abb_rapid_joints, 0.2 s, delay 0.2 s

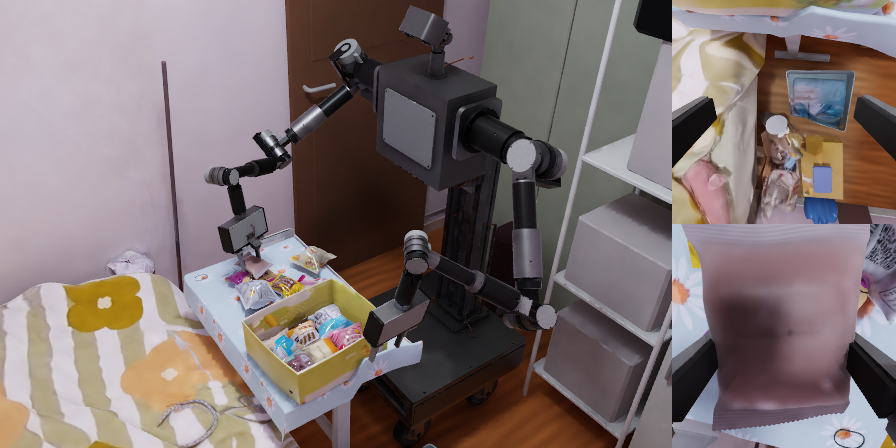R joints 148 -82 -125 -62 46 107 -78, 544 -166 80, -5 17 -98, 95 32 1, 58. L joints -116 -57 112 -114 -53 110 47, 494 441 188, 9 -19 -98, -99 -9 -7, 76. Camera 1212 1303 1316, -46 -69 -56, -83 56 0
T_ROB_R: MoveAbsJ [147.6,-82.0,-125.1,-62.1,45.6,106.6,-77.6], vmax, fine, tool0;
T_ROB_R: g_MoveTo 57.6;
T_ROB_L: MoveAbsJ [-116.1,-56.6,111.6,-113.5,-52.5,109.8,46.7], vmax, fine, tool0;
T_ROB_L: g_MoveTo 76.0;

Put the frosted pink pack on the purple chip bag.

T_ROB_R: g_MoveTo 75.0;
T_ROB_L: MoveAbsJ [-116.2,-56.9,111.8,-113.5,-52.5,109.7,46.4], vmax, fine, tool0;
T_ROB_L: g_MoveTo 75.6;
